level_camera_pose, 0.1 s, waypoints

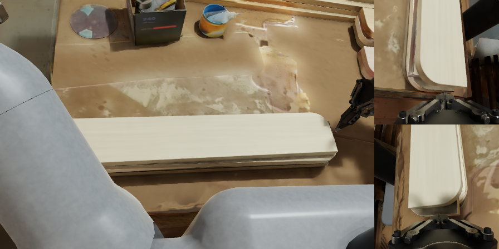R 441 667 377, -38 84 -38, -10 37 92, 0. L -206 667 301, 47 74 -47, 9 -58 -81, 0. Camera 741, 13 87 47, 99 -15 0
R610667344462584462490537592000 L449667325547574453509442419000

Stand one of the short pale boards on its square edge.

R608668343461584462489537592000 L451668326548574452509442419000
